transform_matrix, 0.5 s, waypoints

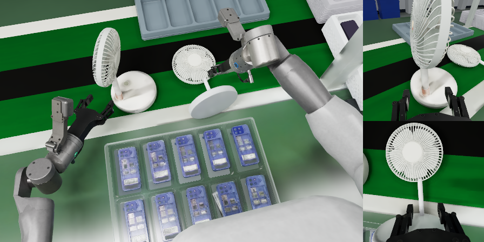R 566 -130 132, 37 17 -91, 16 -98 -11, 43. L 538 226 126, 82 -51 -25, -49 -86 13, 62. Camera 123 68 887, 38 -7 -92, -18 -98 0
right matrix: 0.916 0.159 0.369 0.566 0.103 -0.981 0.166 -0.130 0.388 -0.114 -0.915 0.132; gripper: 0.043
left matrix: 0.281 -0.494 0.823 0.538 -0.021 -0.860 -0.509 0.226 0.959 0.126 -0.252 0.126; gripper: 0.062

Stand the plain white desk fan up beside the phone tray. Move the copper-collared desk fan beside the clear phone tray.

right matrix: 0.970 0.161 0.181 0.575 0.144 -0.984 0.106 -0.113 0.195 -0.077 -0.978 0.061; gripper: 0.042
left matrix: 0.211 -0.593 0.777 0.597 0.040 -0.789 -0.613 0.196 0.977 0.160 -0.143 0.099
